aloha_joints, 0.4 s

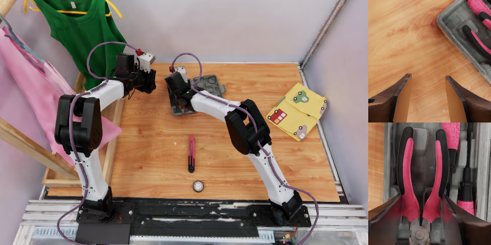R joints 42 139 111 -16 22 18, 490 56 43, 74 15 -66, 23 -97 3, 47. L joints -8 115 80 -4 18 13, 521 187 104, 70 -40 -59, -49 -87 1, 41. Camera -118 11 854, 51 3 -86, 2 -100 -2
[-0.148, 2.003, 1.404, -0.062, 0.310, 0.223, 0.46, 0.725, 2.434, 1.933, -0.279, 0.388, 0.307, 0.53]

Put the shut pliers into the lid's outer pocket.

[-0.148, 2.003, 1.404, -0.062, 0.310, 0.223, 0.47, 0.730, 2.413, 1.948, -0.213, 0.413, 0.298, 0.02]
